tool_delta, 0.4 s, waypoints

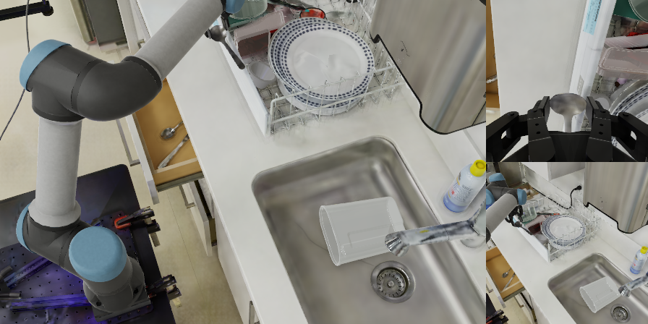R -72 1236 1140, 18 97 -15, 87 -9 48, 43. Camera 1419, 0 86 50, 100 0 0

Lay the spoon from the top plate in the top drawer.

R568371497507500486460
